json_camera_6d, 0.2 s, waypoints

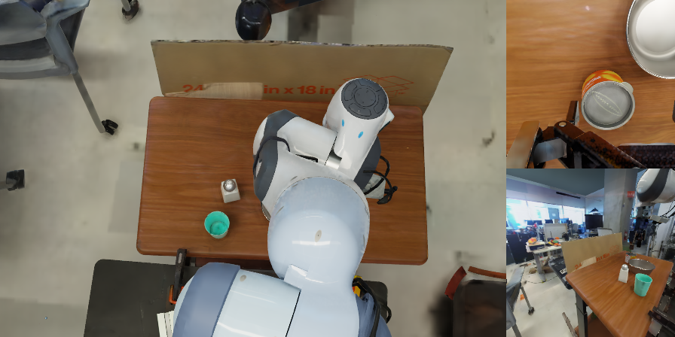R 150 -9 1241, -3 27 96, -99 -10 -1, 88. Camera 1291, 0 -28 -96
{"arm": {"position": [0.150, -0.009, 1.241], "rotation": [-0.096, 0.957, -0.274, -0.995, -0.102, -0.007], "gripper": 0.088}}

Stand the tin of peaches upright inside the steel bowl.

{"arm": {"position": [0.158, -0.020, 1.267], "rotation": [-0.112, 0.955, -0.274, -0.994, -0.110, 0.022], "gripper": 0.088}}
